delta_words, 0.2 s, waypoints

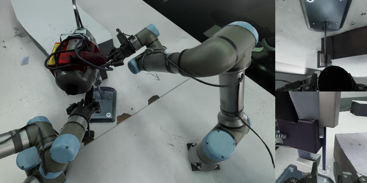R -179 678 628, -85 39 -36, -39 1 92, 29. L -232 666 383, -5 54 84, -100 0 -6, 48. Camera 925, -1 84 55, 100 1 0

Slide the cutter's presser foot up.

R right 0 tipaway 0 close 1 L right 1 up 1 near 1 tipaway 0 open 15
